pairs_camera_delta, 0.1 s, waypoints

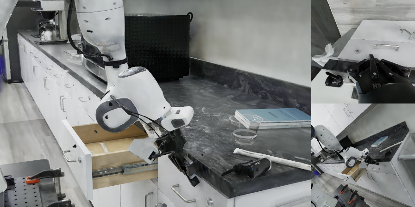R 104 209 1044, 48 84 26, -38 -7 92, 0. Camera 399, 0 -97 -25

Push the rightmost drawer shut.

position x=+26 y=+5 z=+9 rotation rx=-0.5 ry=+1.3 rz=-0.5
